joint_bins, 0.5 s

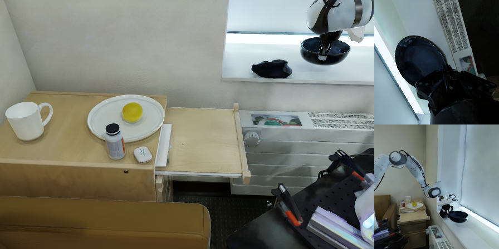R joints -29 34 -10 -113 -8 163 -62, 531 -428 310, 14 -27 -95, -49 82 -30, 8. Camera -71 564 829, 66 -41 -64, -53 -85 0

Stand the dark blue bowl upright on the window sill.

127 136 128 131 128 134 129 0
